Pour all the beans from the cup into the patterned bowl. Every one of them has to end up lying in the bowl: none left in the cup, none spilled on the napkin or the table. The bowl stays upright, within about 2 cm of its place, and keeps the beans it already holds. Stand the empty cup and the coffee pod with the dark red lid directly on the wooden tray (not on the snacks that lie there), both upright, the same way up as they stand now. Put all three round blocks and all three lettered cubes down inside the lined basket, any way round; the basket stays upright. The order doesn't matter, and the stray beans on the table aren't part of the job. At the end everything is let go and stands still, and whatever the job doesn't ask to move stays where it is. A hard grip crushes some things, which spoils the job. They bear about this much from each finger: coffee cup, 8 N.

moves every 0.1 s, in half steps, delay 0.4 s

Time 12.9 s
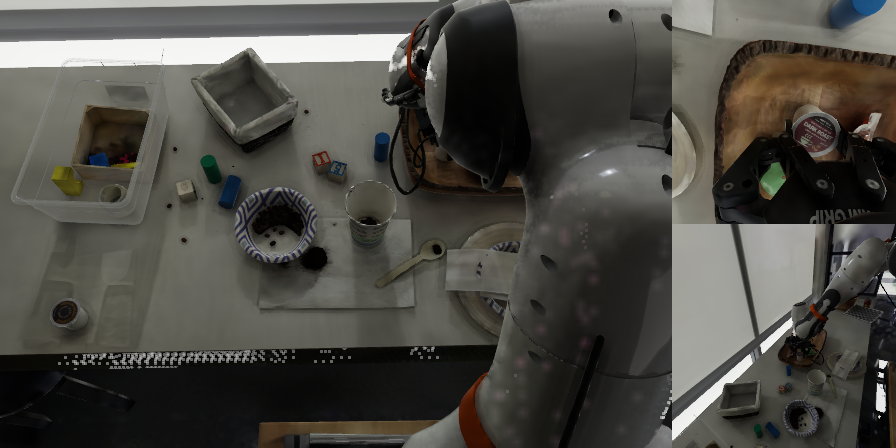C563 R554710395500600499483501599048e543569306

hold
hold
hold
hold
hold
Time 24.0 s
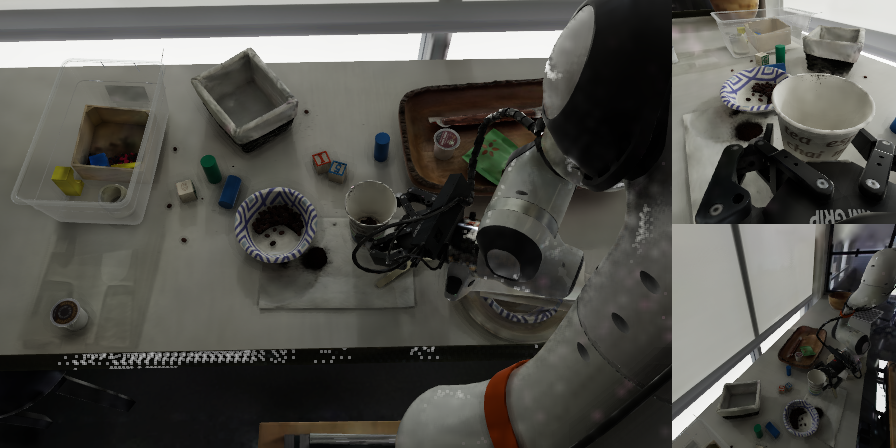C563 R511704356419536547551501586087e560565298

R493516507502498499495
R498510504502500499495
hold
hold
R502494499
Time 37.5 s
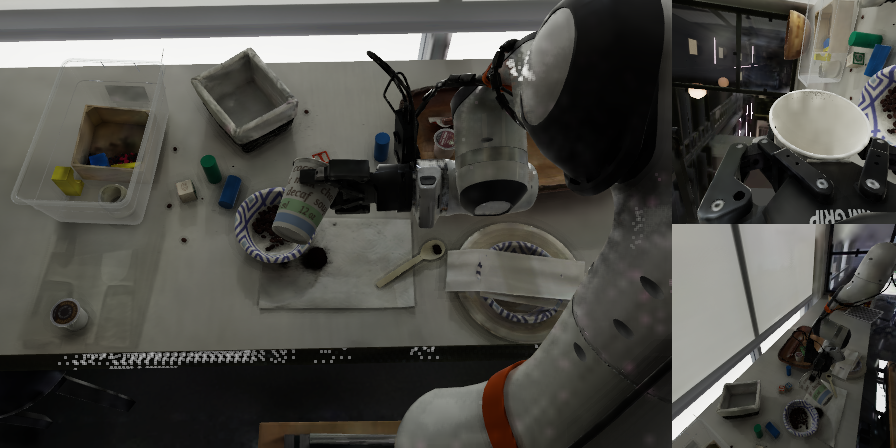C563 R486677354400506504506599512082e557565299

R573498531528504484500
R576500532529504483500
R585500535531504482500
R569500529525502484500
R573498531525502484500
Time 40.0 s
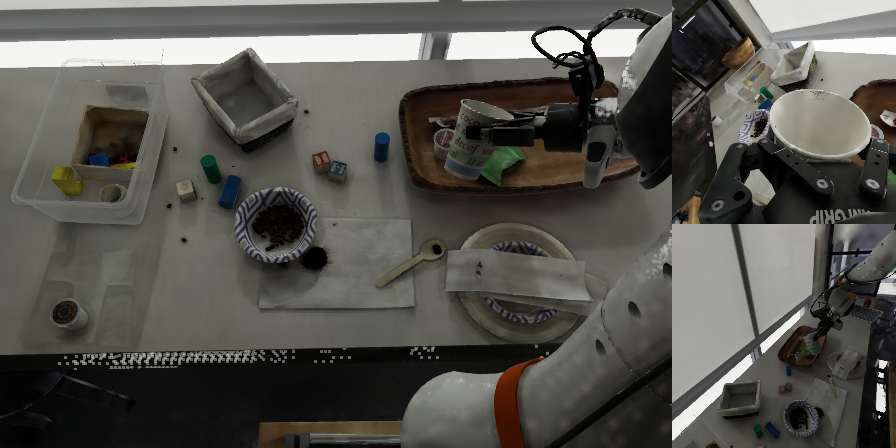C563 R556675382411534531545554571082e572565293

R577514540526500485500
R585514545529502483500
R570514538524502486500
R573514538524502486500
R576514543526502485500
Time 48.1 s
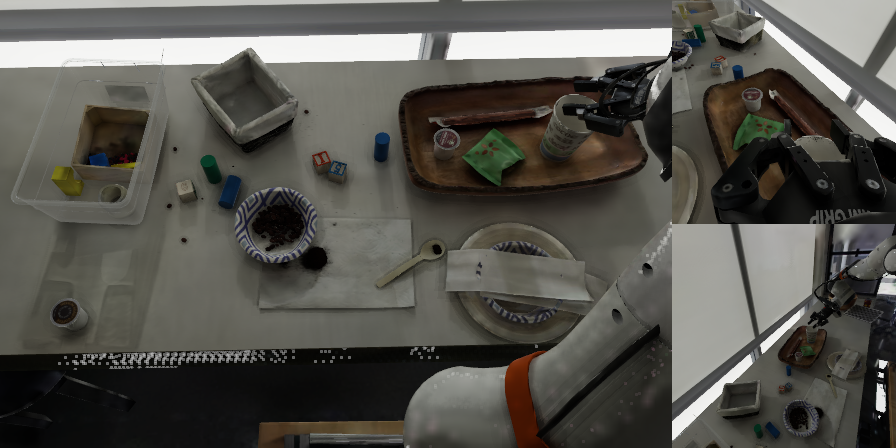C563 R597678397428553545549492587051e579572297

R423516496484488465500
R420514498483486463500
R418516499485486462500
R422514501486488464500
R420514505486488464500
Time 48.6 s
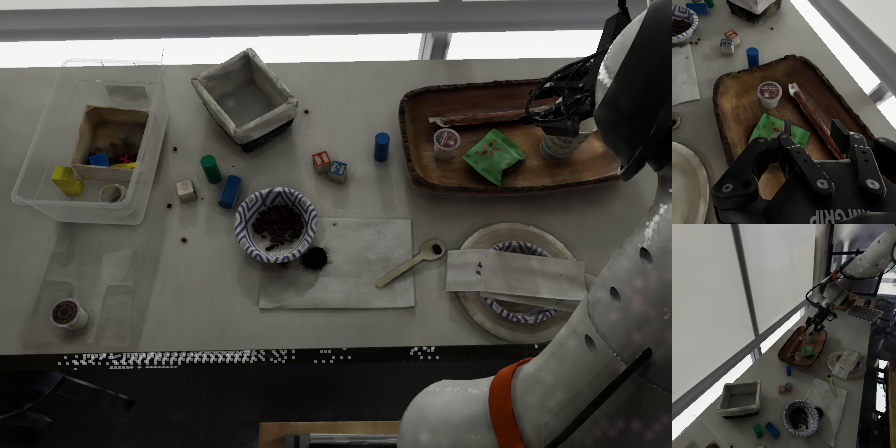C563 R580683396437570535540490591051e567565296

R418514506487486463500
R423512507489486464500
R420512510489486464500
R417510512487488463500
R423510515489488464500
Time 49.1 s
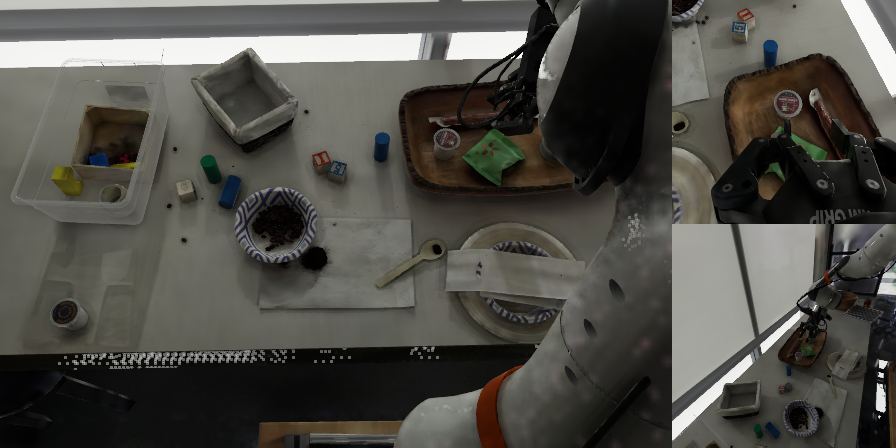C563 R566687396449582525531491595051e557561294

R420510517490488463500
R418510518490488463500
R426510518491488465500
R425512521491488465500
R427516524493488464500
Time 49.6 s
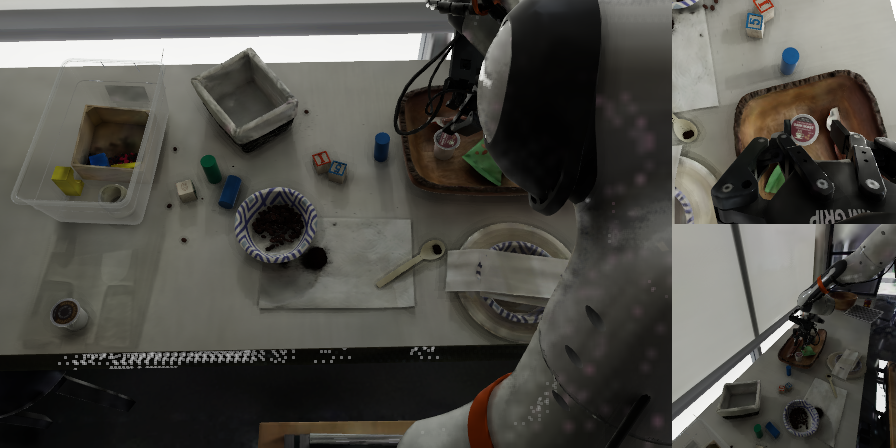C563 R549690396465593513520494598051e548560294

R432518528494488466500
R453516534497492473500
R467528536497494478500
R482536538498494482500
R489540538499496484500
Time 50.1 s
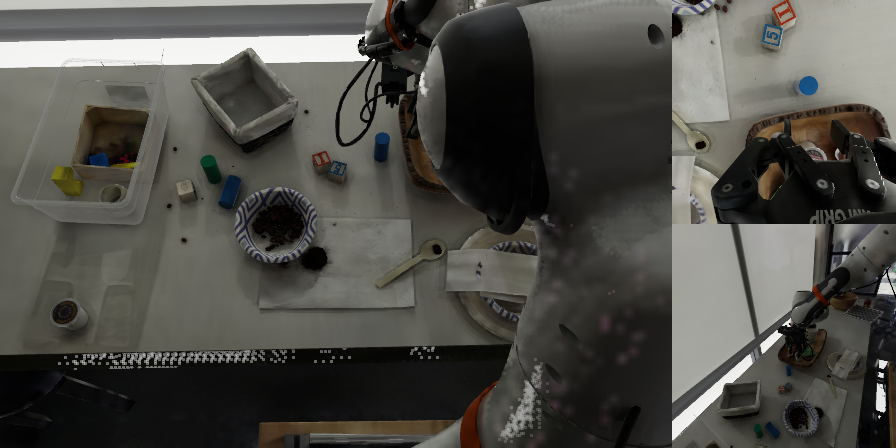C563 R533692394483598504511498599051e539560294

R488540539497496485500
R486536538500496486500
R485530539501496487500
R486526538501496487500
R486524538502496489500
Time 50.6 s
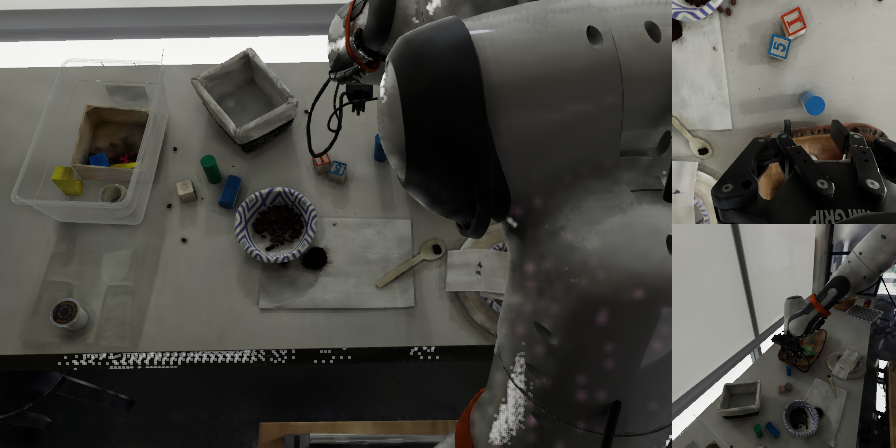C563 R526695394492600501507500600051e534562296

R489524538502496489500
R491522537501496490500
R493518536502498492500
R497514535502498492500
R499512534503498493500
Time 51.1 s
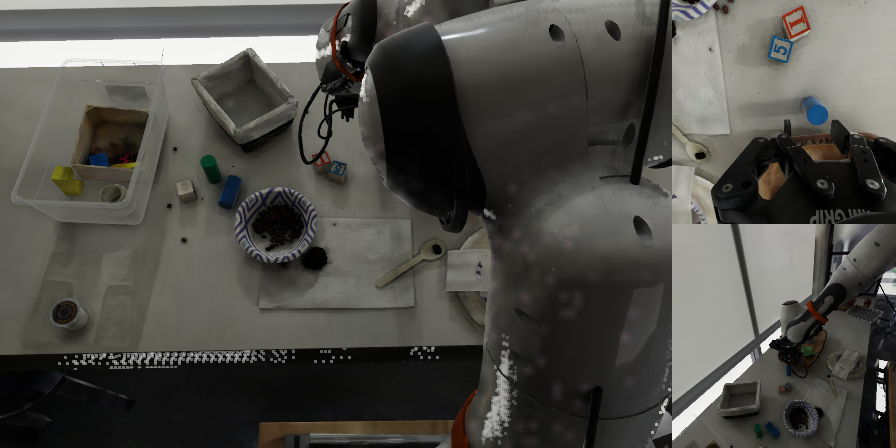C563 R523699394496600499505501600051e531564299

R498510533503498493500
R498508533503498493500
R495508529503498493500
R495506522
R497504514
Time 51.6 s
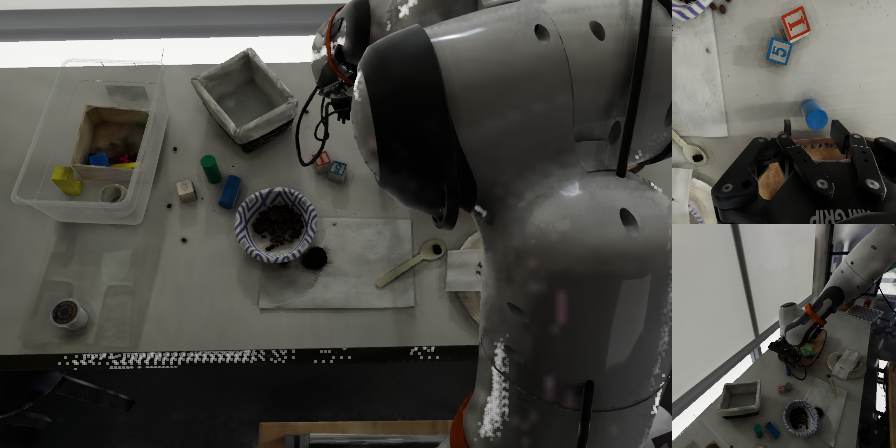C563 R523701395497600499505501600051e530566301

R500500507
R503498501
R502496496
R501496494
R501496494
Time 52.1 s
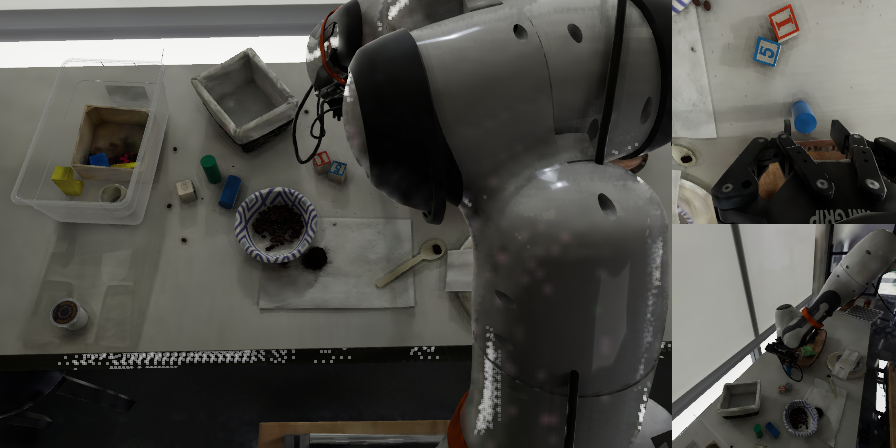C563 R522702399500600500504500600051e529568303

R500496493
R500496493
R500496493
R500496493
R500496493
R500496493
R500496493
R501496494
R499496496
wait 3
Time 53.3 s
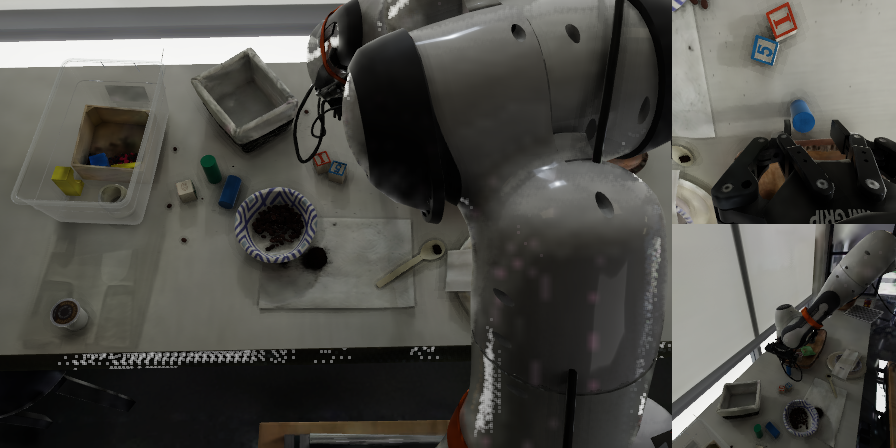C563 R522702399501600500504500600051e529568303

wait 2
R501520504
R502540506
R502558506
R501574509
R500564512
R497548514
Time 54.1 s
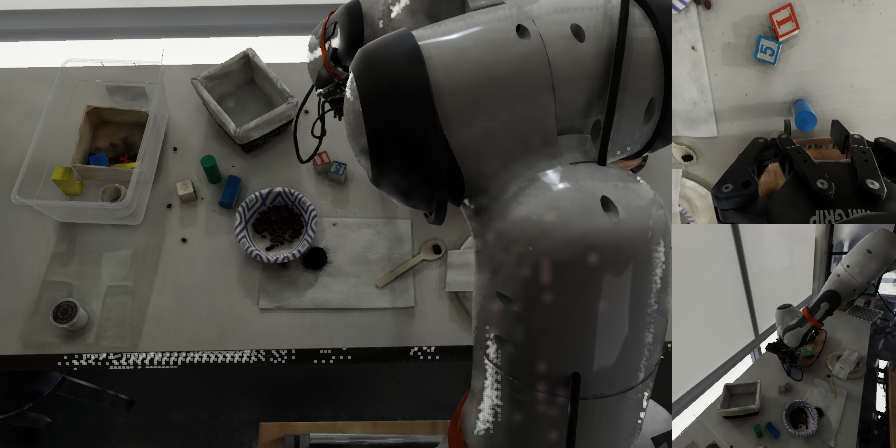C563 R523702398500600499504501600051e529568303

R494530516
R493516519
R492512520503500505460
R492512517503500505460
R494512513501500504460
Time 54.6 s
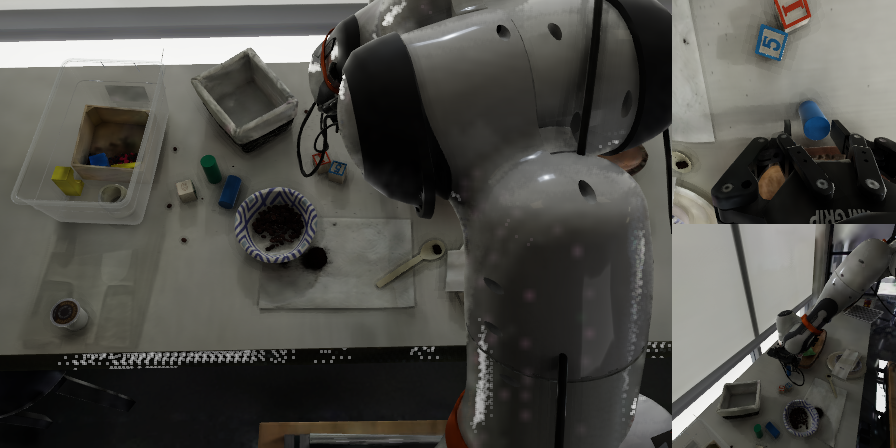C563 R524709397502600498504502600051e528571305

R498510511499500503461
R500506507499502503470
R499506503498502501471
R499506498498500501471
R499506496
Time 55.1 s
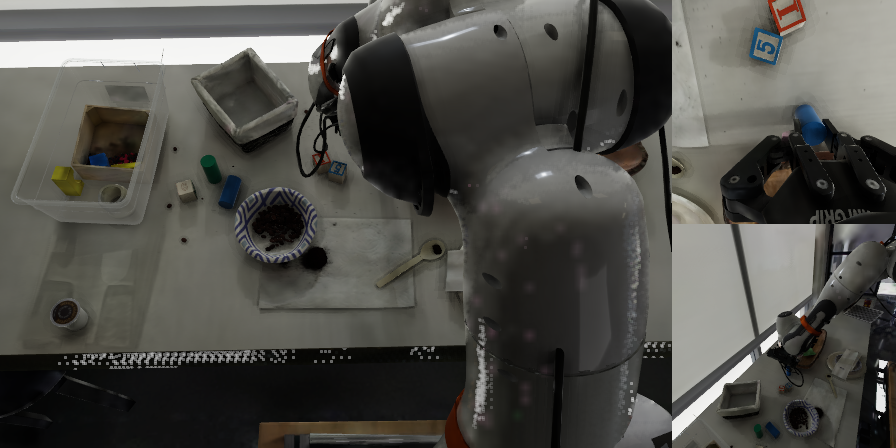C563 R523710399501600500504500600029e528572306

R499506496
R499506496
R499506496
R494474494
R488442493
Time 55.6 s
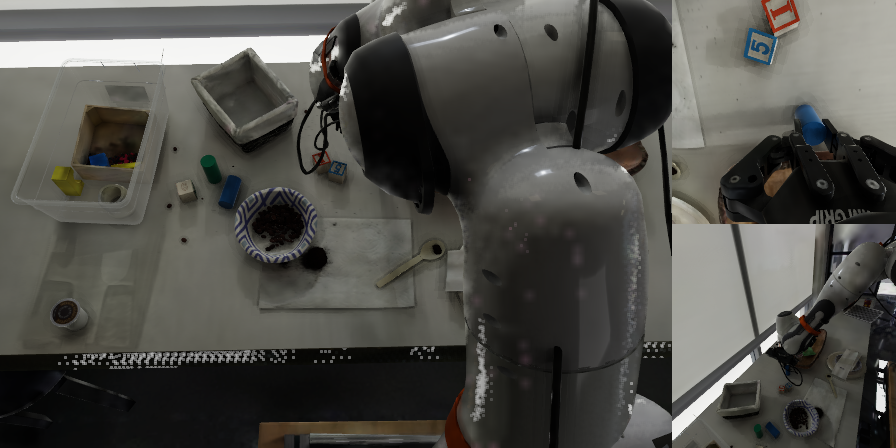C563 R523710400500600500504500600029e529572306

R454414511504498502490
R423390529507496503490
R405392534509494503490
R404406532508496502490
R412424529507498500490
R440446518
R445452522504500499490
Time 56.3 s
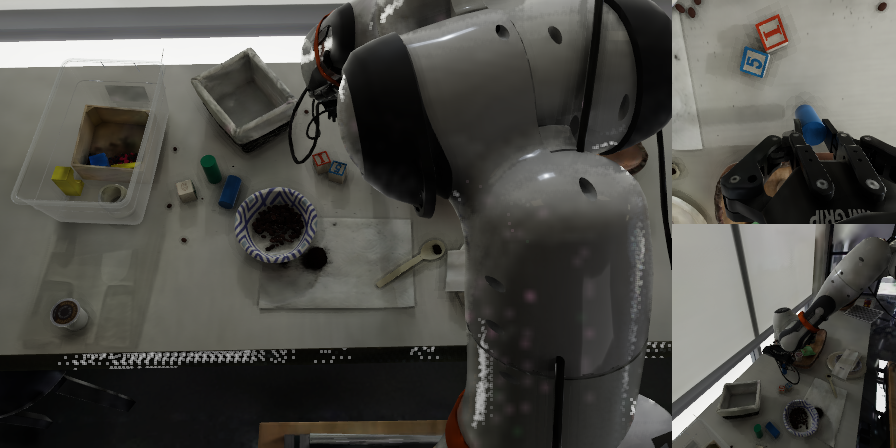C563 R517704404498600503501497600029e528571305

R444452527506500498490
R434450534506498498490
R444458527
R439460531505500497490
R439460535507500496490
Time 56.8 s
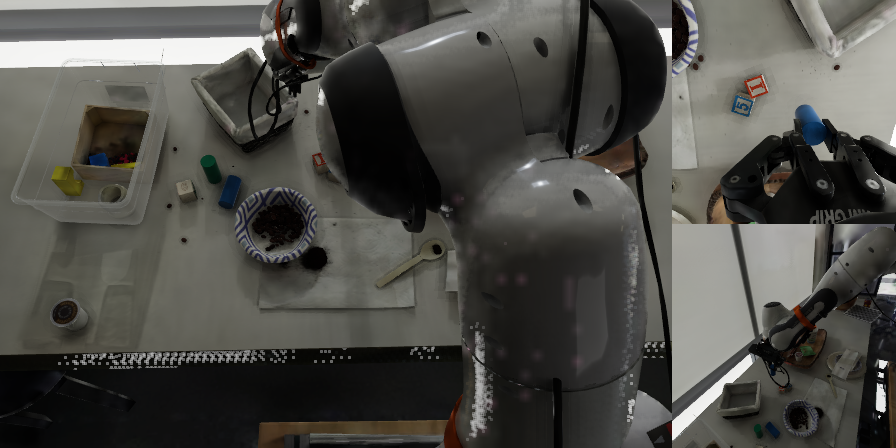C563 R500693411494599509498491600029e524570303

R431458541508498497490
R445462534507500496490
R444460535507500496490
R440458537507500496490
R432454542507498496490
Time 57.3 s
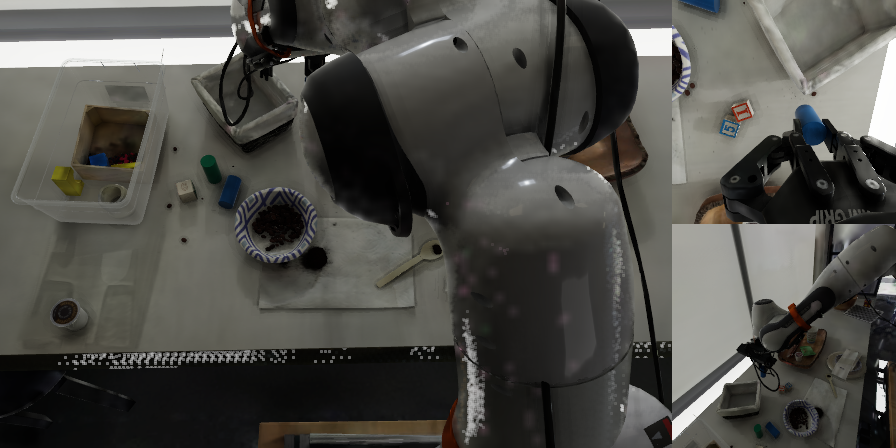C563 R488687416492599513495487599029e521571304

R445460534507500496490
R442460536507500496490
R442460538508500495490
R432456542508498495490
R445462536507500493490
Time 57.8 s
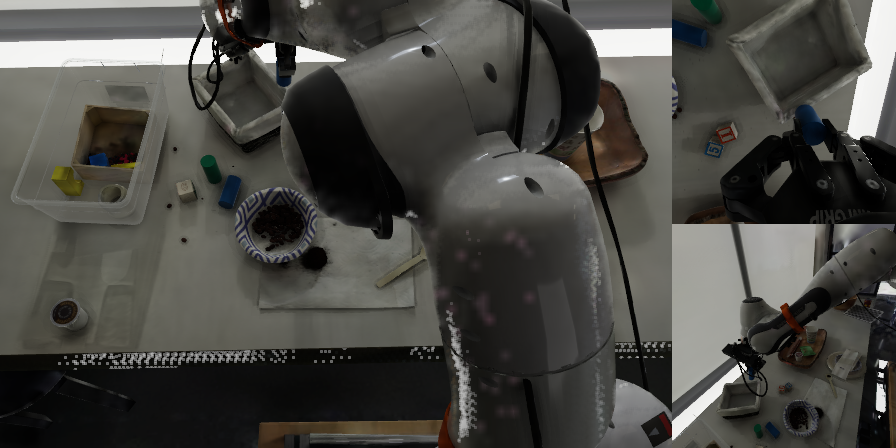C563 R474681423488598517493482598029e517575306

R440476540507500493490
R435488543508500495490
R438496543508500495490
R451526535507500493490
R467552526506502494490
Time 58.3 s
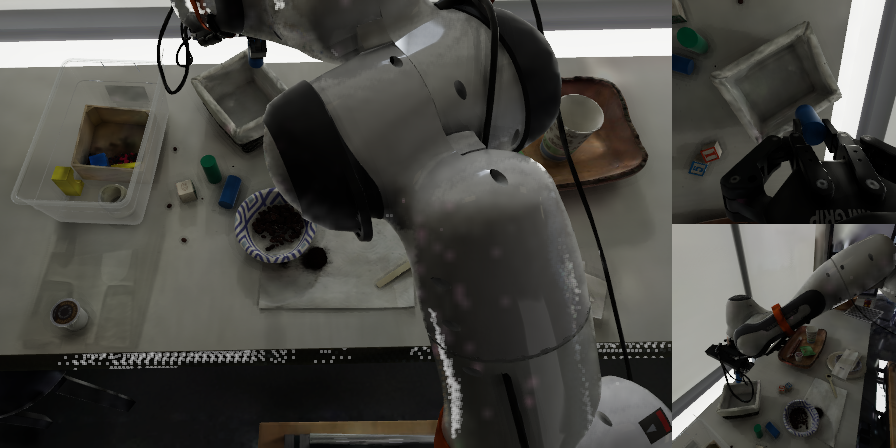C563 R463676429486597521490478597029e514580308

R483550518504502492490
R492558517504504492490
R495562515506504494490
R497548514507504496490
R498552511507504496490
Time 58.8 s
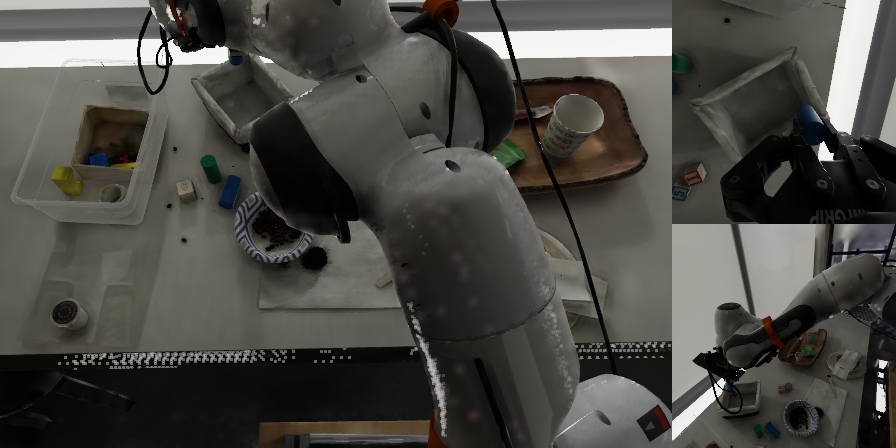C563 R454681433485596522488476596029e510589312

R497550509507504496490
R497546509507504496490
R495526511507502496490
R494520509505502497490
R494514509505502497490
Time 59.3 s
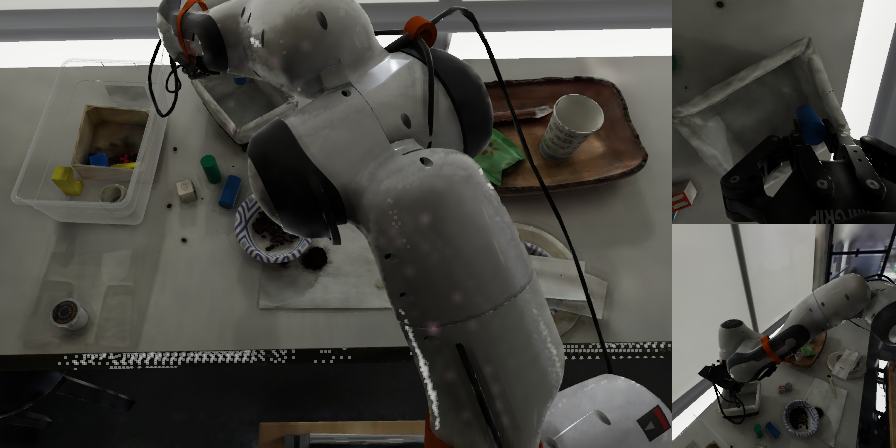C563 R453696434486596522488476596029e508597315

R494510509505502497490
R494510509505502497490
R494506509506502498490
R494504509506502498490
R496504508506502498490
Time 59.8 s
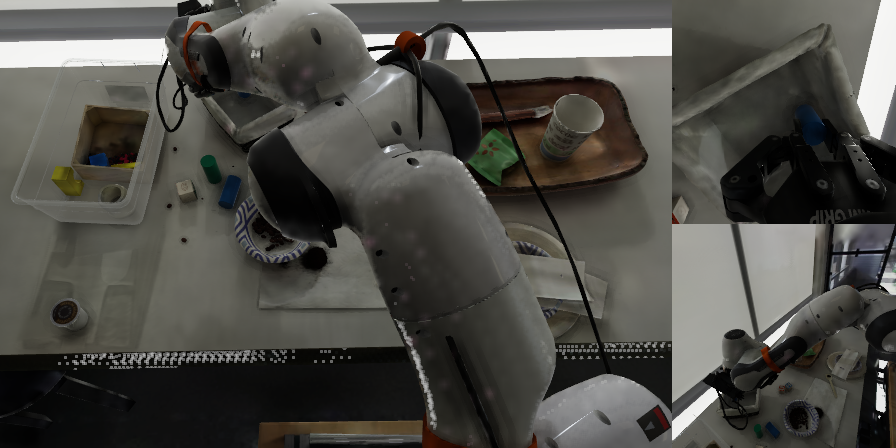C563 R454705434487597523488476596029e507602316

R496508505
R498510504
R497510502502502496514
R498510501502502496509
R498510501502502496509
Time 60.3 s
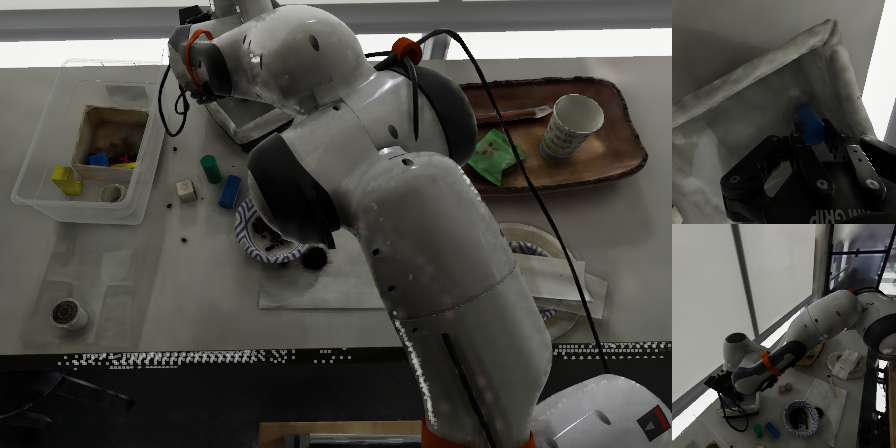C563 R453707435487596524488475596029e507604317

R498506501
R496494505
R496486505
R498486504
R498490501
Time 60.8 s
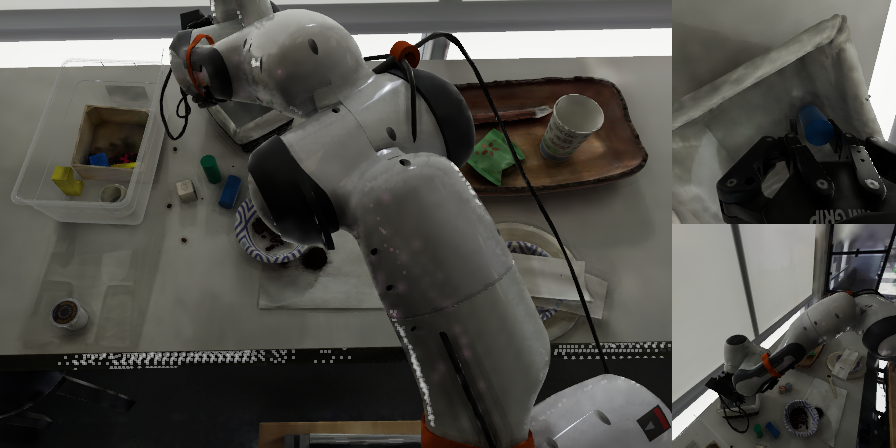C563 R453710434487596523488475596038e507605317

R501494497
R501498494
R502498496
R505498497
R505498497
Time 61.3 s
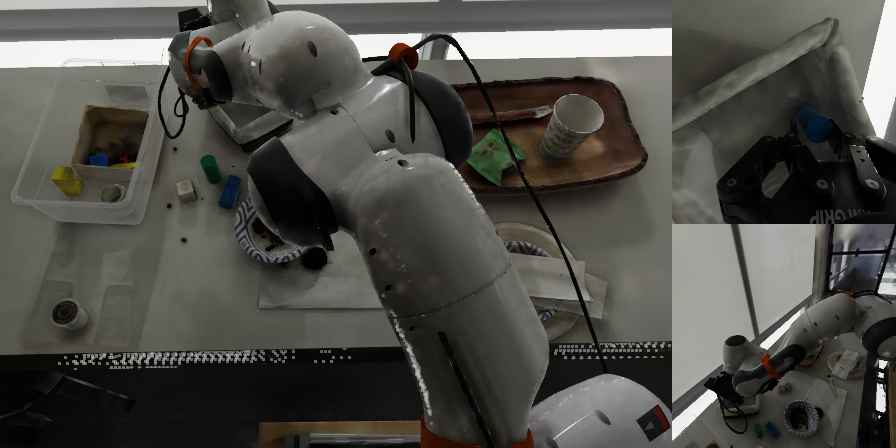C563 R453709436488596525489473596038e506606317

R505498497
R505498497
R505498497
R505498497
R505498497
R504498495
R502498496
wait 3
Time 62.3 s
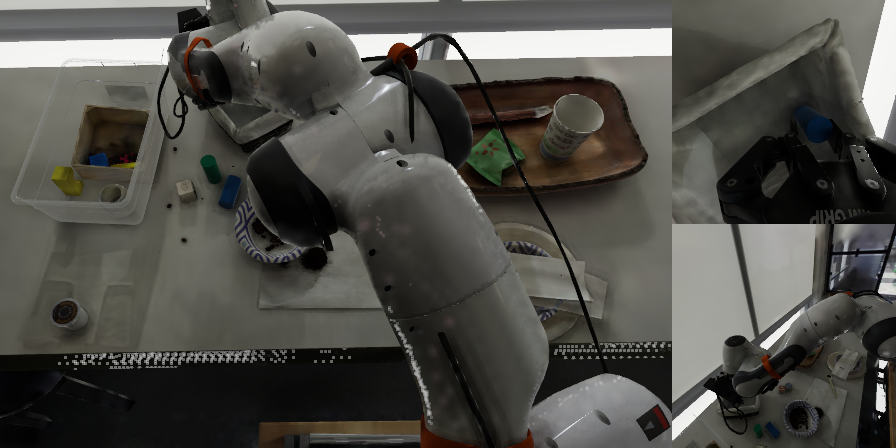C563 R453709436488596525489473596038e506606317

hold
hold
hold
R498470497500498500500
R495440492500494500500
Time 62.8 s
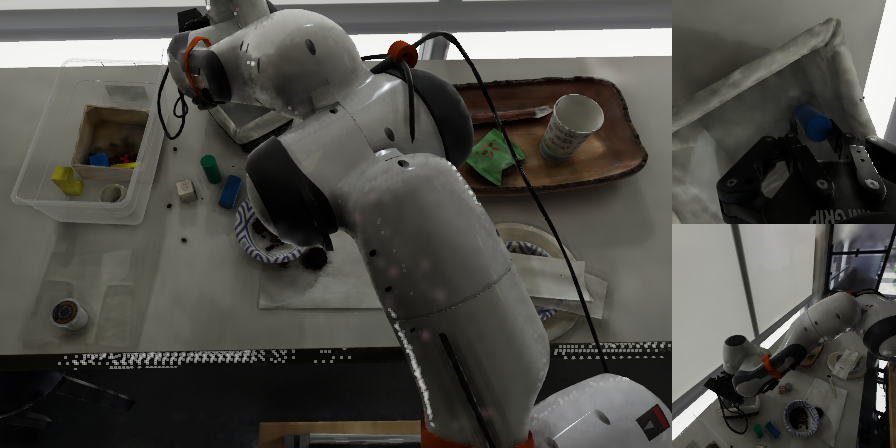C563 R453708435488596525489474596038e506604316

R489428469497478495513
R486426442495462492513
R484446422490450488510
R481464409488446486500
R481478405487442487500
R481484405490442488500
R482484407490440488500
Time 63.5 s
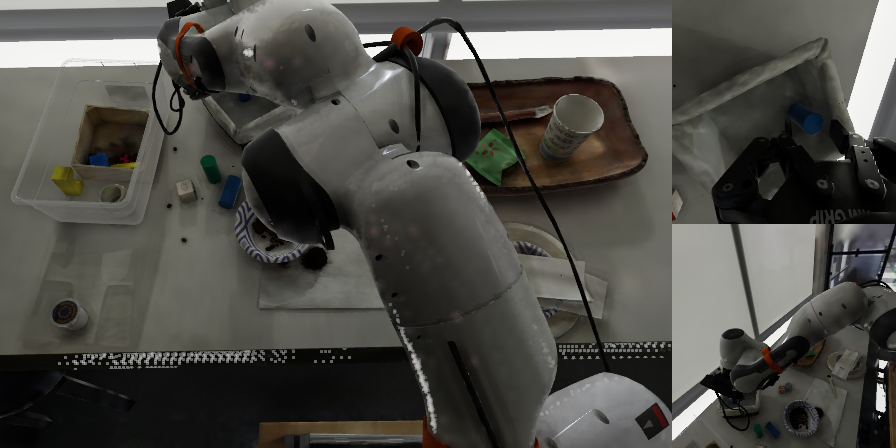C563 R451699433488596525479473594050e506598314

R483480408490440488500
R482478411490440488500
R483476413490442488500
R483476416490442488500
R484476417490442488500
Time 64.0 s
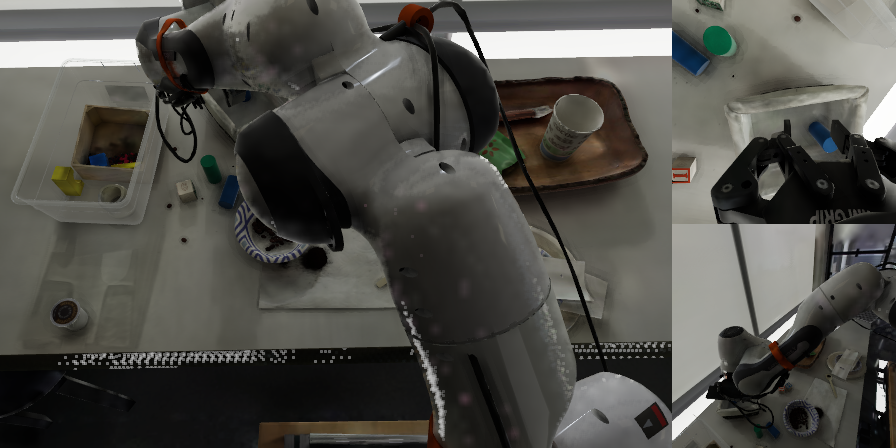C563 R447695416489598515444482581051e507587309

R482476418490442488500
R482474421490440488500
R482482421492440488500
R481490424492442488500
R489494447495458492500
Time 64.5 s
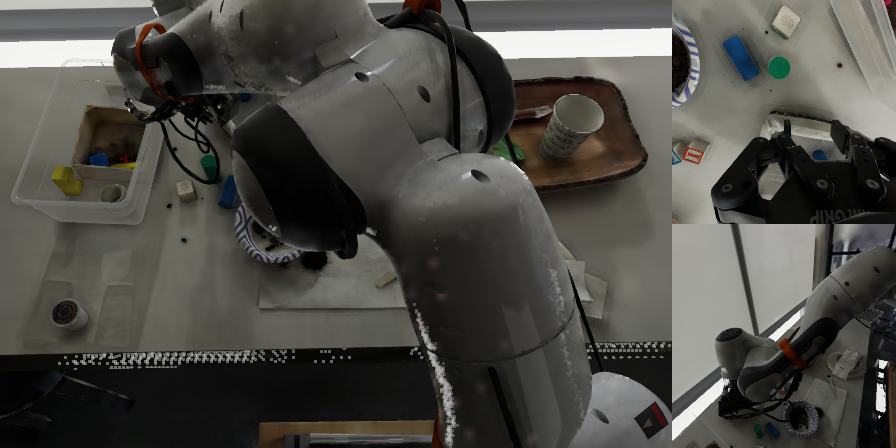C563 R443692401494600506418491557051e508580305

R494514468495472496500
R498526487496482498500
R502534496497486499500
R498536504499490498500
R491534508500490500500
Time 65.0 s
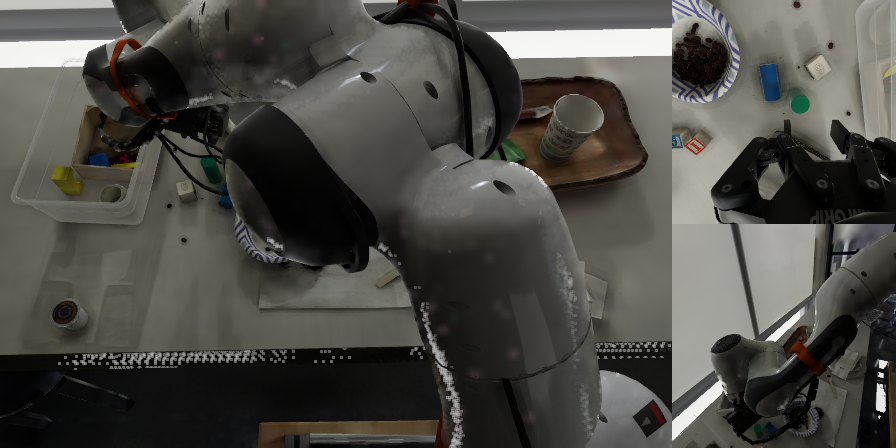C563 R439692388499600501405498532051e508576302

R485532514501492502500
R482530517502492503500
R480528518502494503500
R480528518502494503500
R480526518502494503500
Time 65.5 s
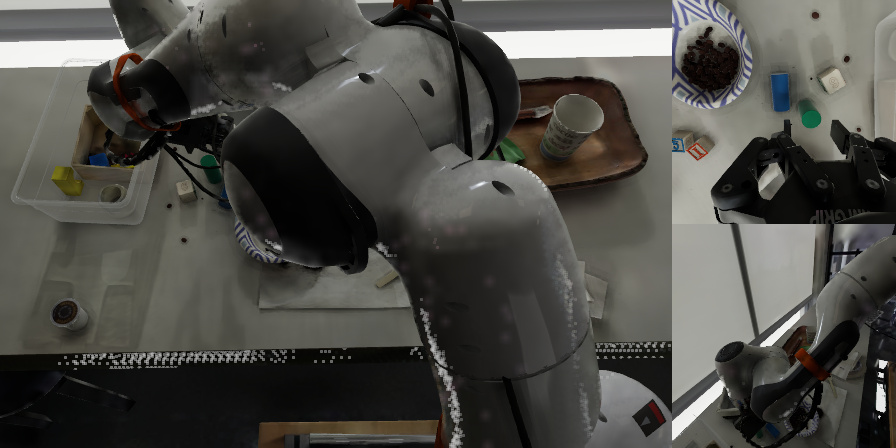C563 R441696384502600499404502527051e507577301

R482522519503494505500
R482516519503494505500
R483512521503494505500
R483508521502496503500
R483506521502496503500
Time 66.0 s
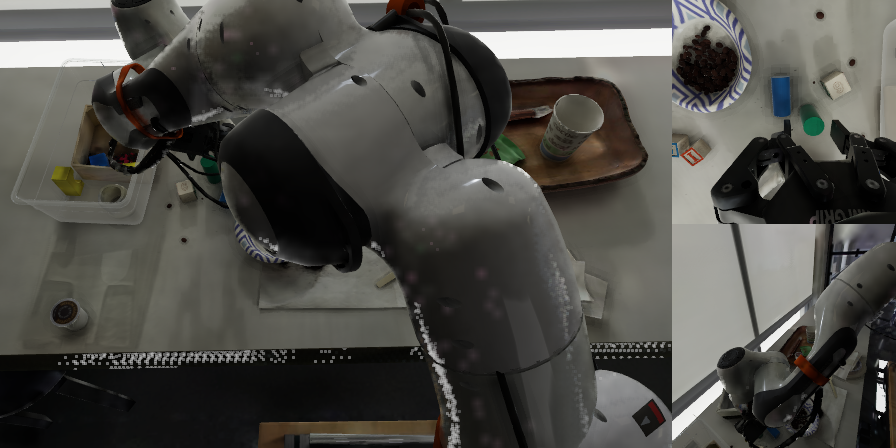C563 R441700383502600498403503525051e507578302

R483506521
R484506520
R488506518
R492504513
R497502509
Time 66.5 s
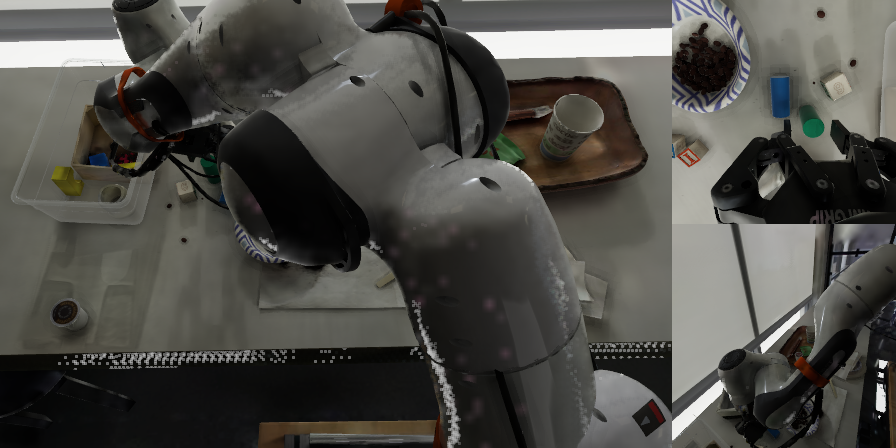C563 R441701384502600499403502524051e506579303

R499500506
hold
R502498496
R503498493
R503498493
